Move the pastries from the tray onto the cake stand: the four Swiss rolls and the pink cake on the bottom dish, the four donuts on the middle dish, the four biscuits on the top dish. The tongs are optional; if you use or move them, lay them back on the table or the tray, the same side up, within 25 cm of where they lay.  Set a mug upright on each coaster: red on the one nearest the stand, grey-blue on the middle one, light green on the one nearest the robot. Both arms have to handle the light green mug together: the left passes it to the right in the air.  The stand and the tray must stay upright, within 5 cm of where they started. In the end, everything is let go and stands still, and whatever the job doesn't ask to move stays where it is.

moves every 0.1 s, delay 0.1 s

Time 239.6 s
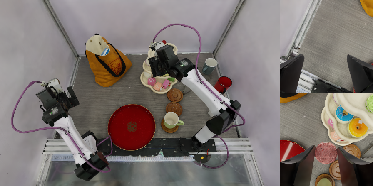C560 R516665392466562571590501543042 L393681344467565569591501542086

R508449565513492505500
R503459555512493504500
R500467546512494504500
R495483530509495502500
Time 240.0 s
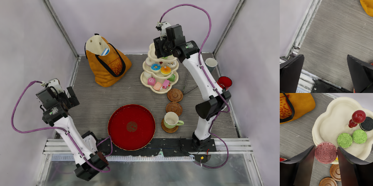C560 R521656413463555575590501544042 L393681344467565569591501542086

R492493519507496501500
R491489510507496502500
R492483508508497502500
R493481506508497502500
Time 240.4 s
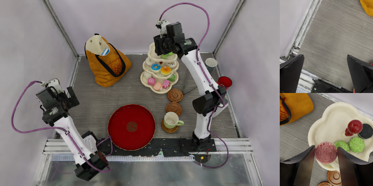C560 R520659416462556574589502545042 L393681344467565569591501542086

R494481506508498502500
R494481506508498502500
R494481506508498502500
R494483505507498502500
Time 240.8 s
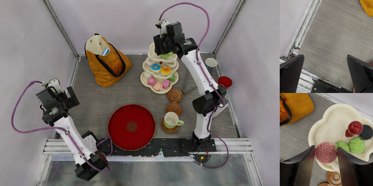C560 R520658416461555574589501546042 L393681344467565569591501542086

R495485503506498502500
R496488502504499501500
R498491501503500501500
R499494500
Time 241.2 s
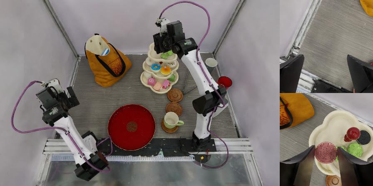C560 R519654418460550577588500547042 L393681344467565569591501542086

hold
R501502498
R501502498
R500502498
R500502498
R500502498
R500502498
R500502498
R501502498
R501502498
R497508507501501501500
R493513515503502502500
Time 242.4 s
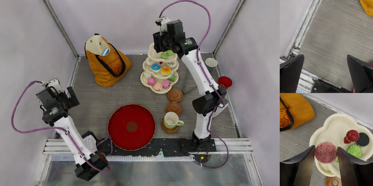C560 R519654418459550577588500547042 L393681344467565569591501542086

R490520520503502502500
R489518522505502502500
R490519522505501503500
R491524520503501502500
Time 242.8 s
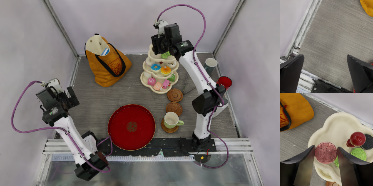C560 R516661422460549577588499547042 L393681344467565569591501542086

R495526514501501501500
R497523509500501501500
R498515507
R499506506
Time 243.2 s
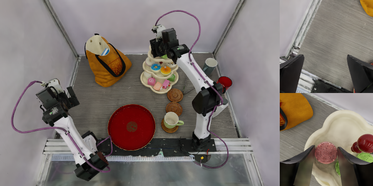C560 R516671423460552576588499547042 L393681344467565569591501542086

R499497506503501502500
R499496506503501502500
R499498504502501502514
R500499504501501501512
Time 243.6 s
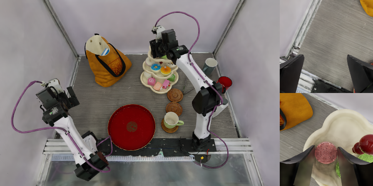C560 R515670424460550577588499547043 L393681344467565569591501542086

R500499503501501501509
R500499502
hold
hold
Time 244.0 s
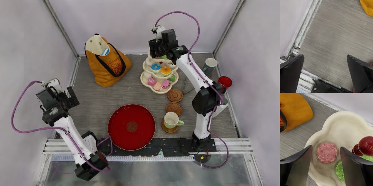C560 R515670425460548578589500546054 L393681344467565569591501542086

hold
R501502500
R501502500
R501502500
R501502500
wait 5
R504496492499500499500
R507492485498500499500
R511485477
R515477470498500499500
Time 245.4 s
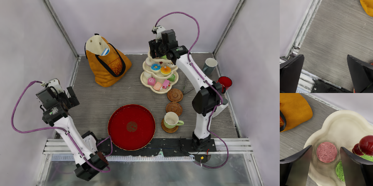C560 R516672424461551576589500546054 L393681344467565569591501542086

R519462463
R520454459
R520457462
R519462468
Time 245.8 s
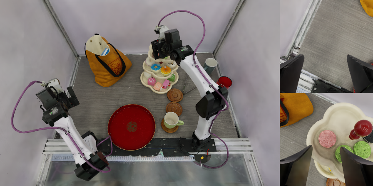C560 R520663415461551576589500546053 L393681344467565569591501542086

R527474475500502500500
R536482480499505500500
R556496482497509499494
R569508482495512498494
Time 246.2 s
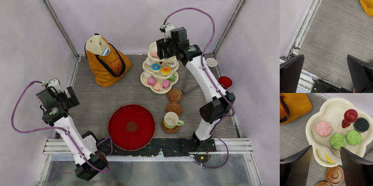C560 R529659410465552578591500541052 L393681344467565569591501542086

R577521485493513497493
R577528487492513497500
R573532490492512497494
R571534491492511497500
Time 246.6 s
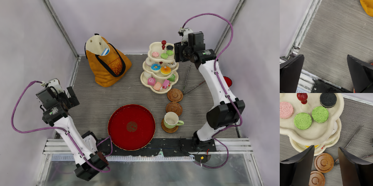C560 R555669407482561577597500523044 L393681344467565569591501542086

R569533494493511498494
R569531496494511498500
R569530497495511498500
R569531499495511498500
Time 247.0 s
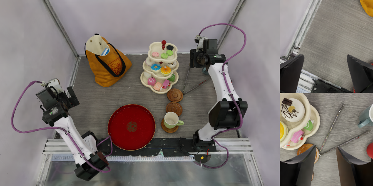C560 R579683405497570572600500505039 L393681344467565569591501542086

R569536500494511499500
R570543502492511500500
R569548501491511501500
R567547500491511501500
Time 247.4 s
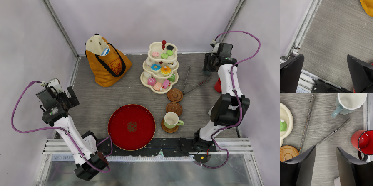C560 R603695404509575565599499487039 L393681344467565569591501542086

R559541500492509501500
R552534500494508501500
R538522503496505501500
R530510506499503500500
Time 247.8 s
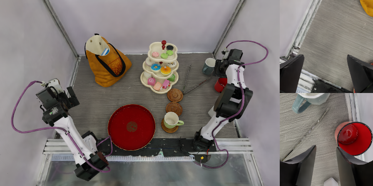C560 R621711401515583554596500474039 L393681344467565569591501542086

R518497508
R510492507503499499500
R505491506502498499500
R504491506502498499500
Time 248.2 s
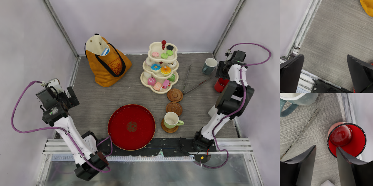C560 R624712402516583553596500471039 L393681344467565569591501542086

R504491505502498499500
R503493504
R502495503
R501498501
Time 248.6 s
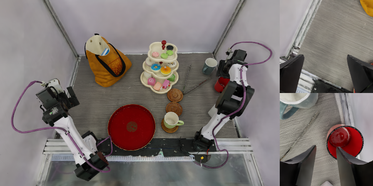C560 R625710403517582555596499472039 L393681344467565569591501542086

hold
R498502499
R498502499
R499501499
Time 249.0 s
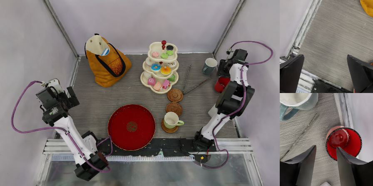C560 R626710403516581556596499473039 L393681344467565569591501542086

hold
hold
hold
R502508501501500499500
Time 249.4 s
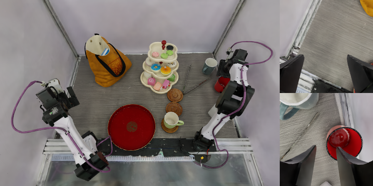C560 R625710403516582555596500473039 L393681344467565569591501542086

R504515504503500498500
R504524503
R503532501
R503533501501500500500
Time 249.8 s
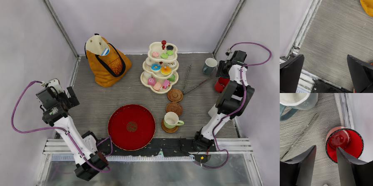C560 R626715403516581556596499473039 L393681344467565569591501542086

R502531502
R501527501500500500500
R499525498
R500517499
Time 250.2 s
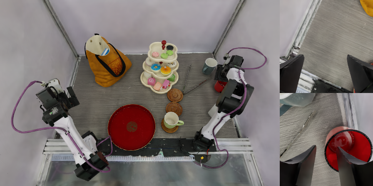C560 R626722403515582555596500473039 L393681344467565569591501542086

R500512499
R500508500
R500507499
R499507498
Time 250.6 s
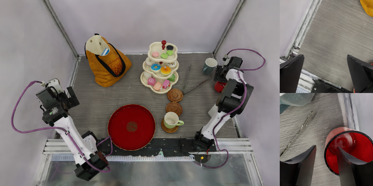C560 R626724403516582556596500473039 L393681344467565569591501542086

R499506498
R500502500500500500461
R500500501500500500461
R500500500500500500476
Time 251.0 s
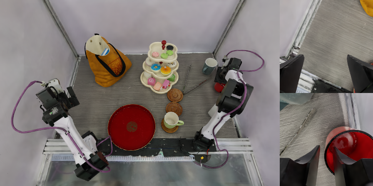C560 R626725403516581556597500474006 L393681344467565569591501542086

R500501499499500500494
R500501499499500500494
R500501499499500500494
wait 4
R498493496498500501494
R497485493497500502494
R495475494497500501494
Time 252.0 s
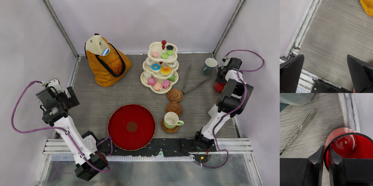C560 R625725402515582555597500474006 L393681344467565569591501542086

R496466497
R488459499502496499494
R481454502506493497494
R462450498507488497494
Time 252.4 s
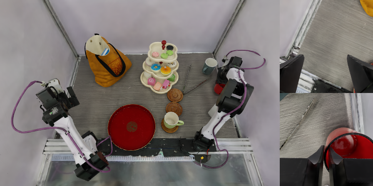C560 R623724398511587548597502474006 L393681344467565569591501542086

R443442495509483496494
R426443490510478497494
R417450485510476498494
R416461481508476499494
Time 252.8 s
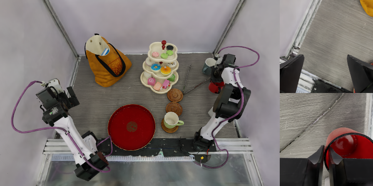C560 R604713396503585552600501493006 L393681344467565569591501542086

R416470479507477499494
R416476480507477499494
R416479481508477500494
R417483483509478500494
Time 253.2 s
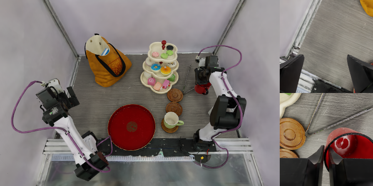C560 R576711388489585551598501520006 L393681344467565569591501542086

R418485485510479501494
R426491491510482502494
R434495499511485502494
R453496508512491503494
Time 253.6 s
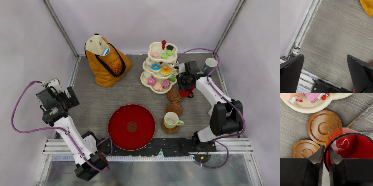C560 R550713381475586545589502545006 L393681344467565569591501542086

R465497513512494503494
R480505516510499502494
R488512516509501502494
R494514514508502502494
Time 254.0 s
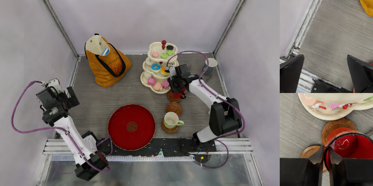C560 R543718381471584545586502551006 L393681344467565569591501542086

R495511512508502502494
R495505513508502502494
R495505512507502502494
R496503508505501502494
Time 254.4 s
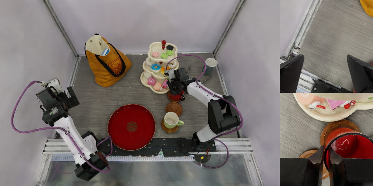C560 R543723381471583547586501551006 L393681344467565569591501542086

R497503506504501501494
R497503504503501501494
R497503504503502501494
R498503503503502501526
R498503503503501501526
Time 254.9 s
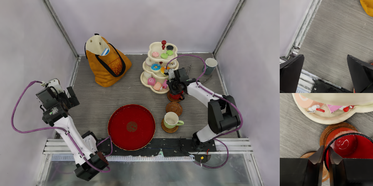C560 R542723382471582549586500550008 L393681344467565569591501542086

R498503503502501501523
R497499503
R497496503
R498496501
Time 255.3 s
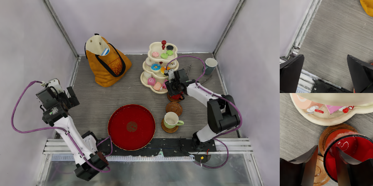C560 R542724383471582550587500550031 L393681344467565569591501542086

R499497500
R500497500
R500497500
R500498500
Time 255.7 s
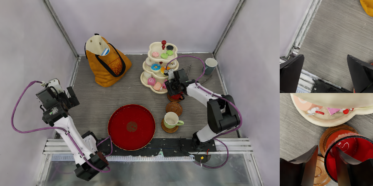C560 R542724383471582550587500550031 L393681344467565569591501542086

R500498500
R500498500
R500498500
R500498500
R500498500
R500498500
R500498500
R500498500
R500498500
R500497501
R500497501
R499497501
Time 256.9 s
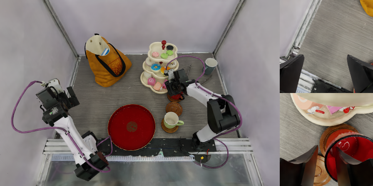C560 R542724383471582550587500550031 L393681344467565569591501542086

R500498501
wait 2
R501492497499500499500
R502485494498500499500
R502477494
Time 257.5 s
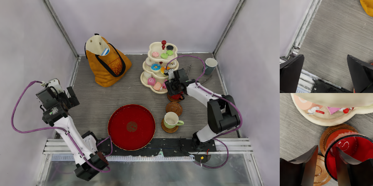C560 R542721383471582550587500550031 L393681344467565569591501542086

R502474494
R501474496
R501475497498499499500
R509478501501500501500
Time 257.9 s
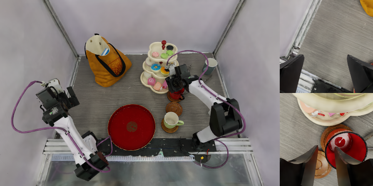C560 R542712384471581551587500550031 L393681344467565569591501542086

R517480504503501502500
R536483513506504503500
R551483524507506504500
R562488535506508503500
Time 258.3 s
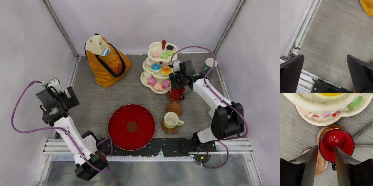C560 R551705386473578557590500544031 L393681344467565569591501542086

R564491543505509502500
R562498548503508501500
R561509550499508500500
R561515550496508500500
